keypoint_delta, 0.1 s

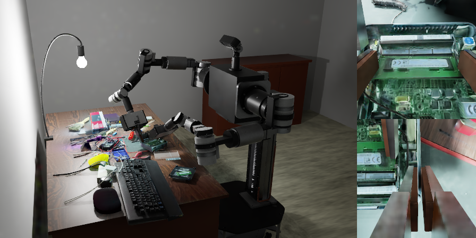R -206 780 1790, 38 82 -43, -75 0 -66, 3. L -143 777 1802, -50 65 58, 76 0 65, 63. Camera 824, 0 34 94, 100 0 0

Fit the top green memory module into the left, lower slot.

R500500500497500497504500503 L500501499508497509491498495
